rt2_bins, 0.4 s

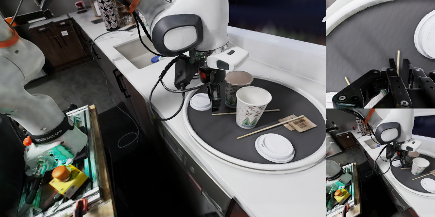R 524 -201 69, 10 -6 -99, 50 87 0, 19. Camera 253 -518 447, 21 72 -67, 90 -41 -15

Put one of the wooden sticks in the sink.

0 128 129 128 127 128 128 201
